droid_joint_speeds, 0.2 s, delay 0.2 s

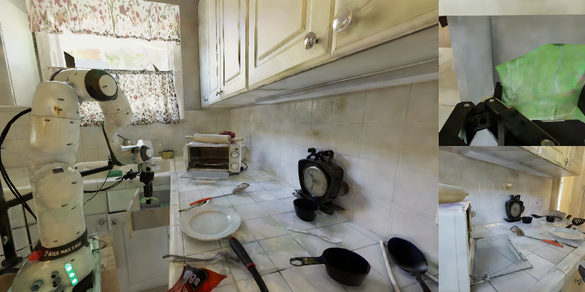R joints 15 8 26 -145 -18 141 77, 320 269 -85, -4 -20 -98, 32 92 -20, 77. Camera 130 -728 368, 55 82 -15, 83 -56 -2

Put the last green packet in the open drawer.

[0.04, 0.17, -0.11, -0.02, -0.22, 0.17, 0.17, 0.58]
